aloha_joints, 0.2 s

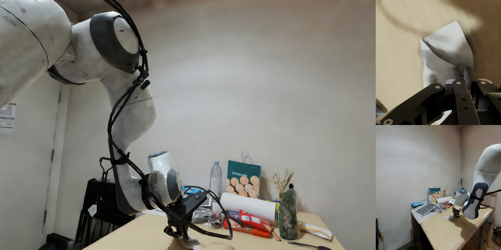R joints 12 36 -18 -123 -21 181 -43, 647 -60 35, 38 -18 -91, -82 39 -42, 9. Camera -22 -312 396, 93 36 9, 36 -93 5
[0.201, 0.623, -0.311, -2.150, -0.374, 3.165, -0.751, 0.10]

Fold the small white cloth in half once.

[0.209, 0.624, -0.316, -2.146, -0.374, 3.156, -0.749, 0.28]
